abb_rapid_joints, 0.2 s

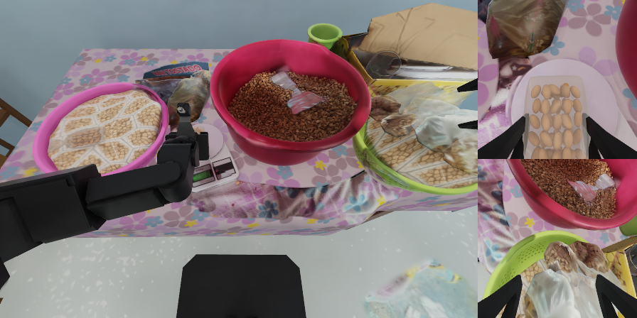R joints -23 75 10 -90 -47 76 27, 482 -394 280, 38 56 -74, 92 -17 34, 70. L joints 35 -32 -77 110 46 75 -37, 549 150 75, 75 3 -66, 3 -100 -1, 50. Torso joints 12. Base. Camera 219 24 529, 51 -1 -86, 0 -100 1
T_ROB_R: MoveAbsJ [-23.1,75.1,9.6,-90.2,-47.2,76.2,27.1], vmax, fine, tool0;
T_ROB_R: g_MoveTo 70.2;
T_ROB_L: MoveAbsJ [35.3,-32.0,-76.8,110.2,46.0,75.0,-36.5], vmax, fine, tool0;
T_ROB_L: g_MoveTo 49.5;
Set_torso [12.4];
Set_base [0.0,0.0,0.0];

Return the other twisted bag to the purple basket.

T_ROB_R: MoveAbsJ [-23.1,75.1,9.6,-90.4,-47.2,76.1,27.1], vmax, fine, tool0;
T_ROB_R: g_MoveTo 70.8;
T_ROB_L: MoveAbsJ [35.9,-34.4,-79.0,115.9,38.4,78.1,-42.8], vmax, fine, tool0;
T_ROB_L: g_MoveTo 44.5;
